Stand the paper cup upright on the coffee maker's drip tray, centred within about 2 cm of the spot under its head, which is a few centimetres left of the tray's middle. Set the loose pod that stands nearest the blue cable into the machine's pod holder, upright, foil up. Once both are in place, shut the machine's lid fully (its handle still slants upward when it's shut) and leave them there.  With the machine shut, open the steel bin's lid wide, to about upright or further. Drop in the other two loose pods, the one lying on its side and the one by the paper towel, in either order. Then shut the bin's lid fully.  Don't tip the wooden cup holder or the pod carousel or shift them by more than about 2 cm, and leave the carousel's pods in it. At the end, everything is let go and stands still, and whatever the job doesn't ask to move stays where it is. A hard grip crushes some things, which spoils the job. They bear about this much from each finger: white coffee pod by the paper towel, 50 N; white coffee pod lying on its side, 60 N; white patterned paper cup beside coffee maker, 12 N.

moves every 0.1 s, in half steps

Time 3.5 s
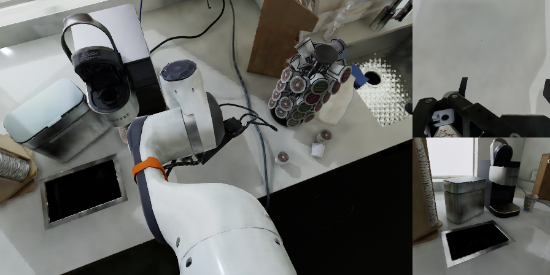C568 R495672307511598486425498433088e512564206

R497506508510504503500
R494512519521508507500
R493518527531514510500
R493520525538518513500
R495518523540520517500
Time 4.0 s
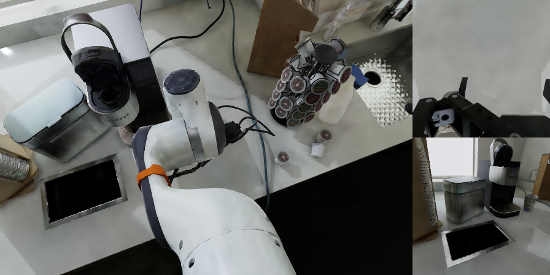C568 R493676313506600499423504437088e513564205

R497514521542520517500
R496512519543522519500
R494512519541522519500
R494512519541522519500
R495512521541520519500
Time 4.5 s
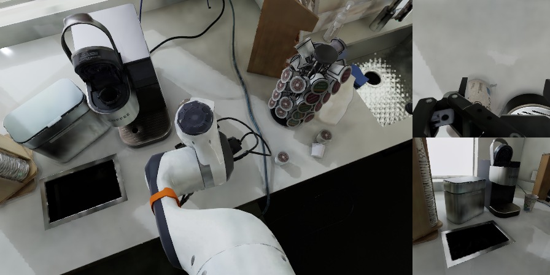C568 R491680320497597525415511448088e515564201

R497514521541520519500
R497514523541520519500
R497514525539520519500
R497518527539520519500
R496522531539518519500
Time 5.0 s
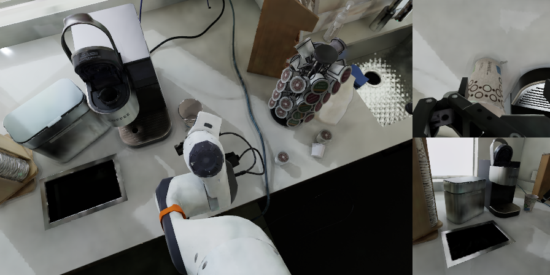C568 R490682325490586550409512461088e514564204

R494526533537518520500
R494528535537518520500
R495528537537518520500
R495528537535516522500
R495528537533514520500
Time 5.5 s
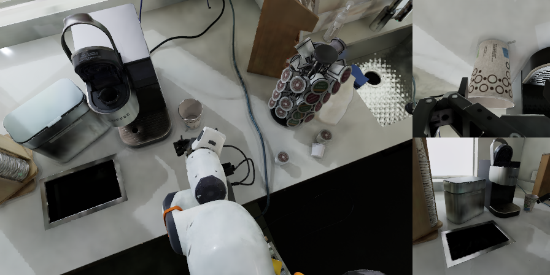C568 R488685330486571569405510471088e509567217

R496526531524512517500
R498522529520510516500
R496514531520508514500
R498508532520508514500
R498508529516508512500
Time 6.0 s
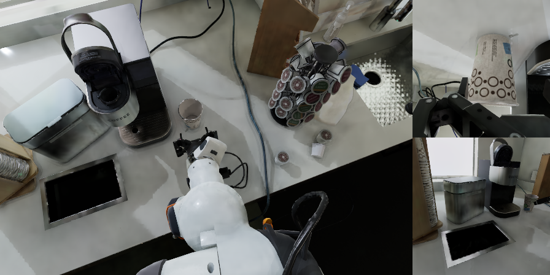C568 R487689333484558580403504477088e503573233

R499510528515508510500
R499508526515508510500
R501506524513508508500e496532547
R501506522511508509500e499528540
R502502520507506505500
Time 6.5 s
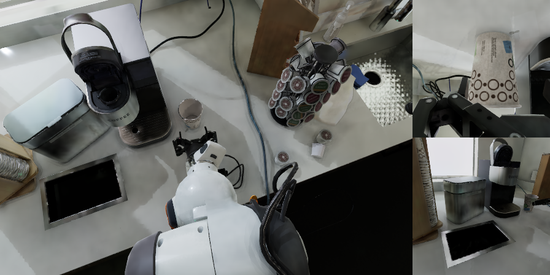C568 R486691335484552584402501480088e501578240

R504498516506504503500
R506494513
R505494511
R505494509
R505496507
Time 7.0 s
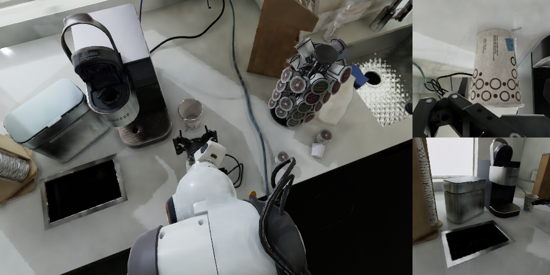C568 R486691337484550585402500482088e501579242

R503498506
hold
hold
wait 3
R498508516
R494518535
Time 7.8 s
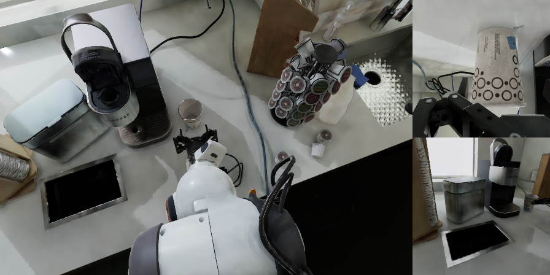C568 R486691338484549586402500482088e501581243

R492526549
R491534558
R491536558500500500500
R493536553
R495528537
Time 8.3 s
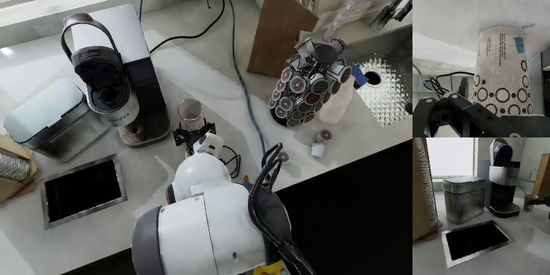C568 R485695347484548586402501482088e500586249

R494524533
R494520529
R493516527
R495514521
R494516519498500502500
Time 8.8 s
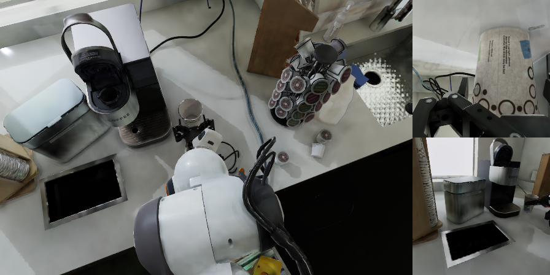C568 R484697351484547587402501482088e499589253

R496516519
R496516519
R496514519
R494512517
R495510511
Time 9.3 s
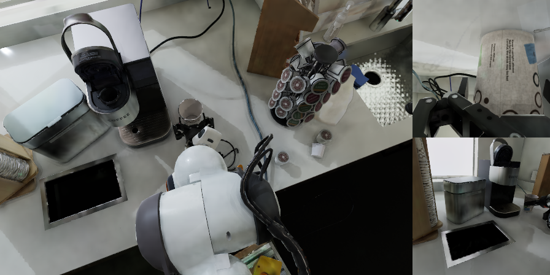C568 R484699354484546587402501482088e499592255

R495508507
R497506504
R496504502
R498504502
R498504502
R498504500
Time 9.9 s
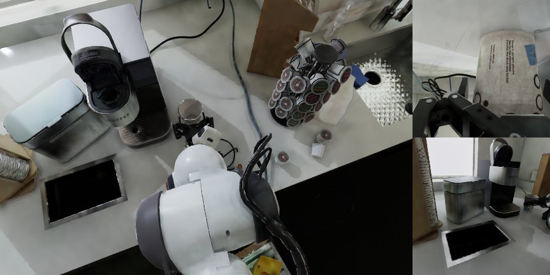C568 R484699355484547587402500482088e499592255

R498504500
hold
hold
hold
hold
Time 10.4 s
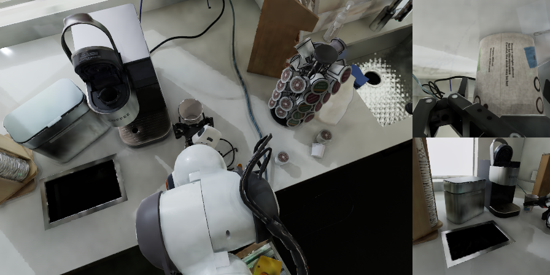C568 R484700355484548586402500482088e499592255

hold
hold
hold
hold
R502496500500500500492
R502496500500500500492
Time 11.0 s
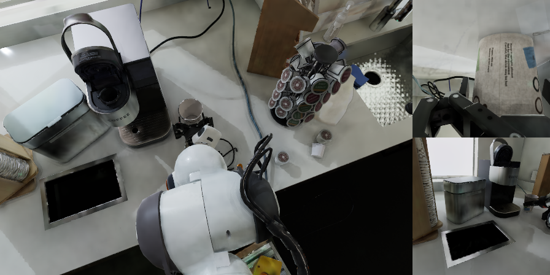C568 R484700355484548586402500482083e499592255

R500496500500500500494
hold
hold
hold
hold
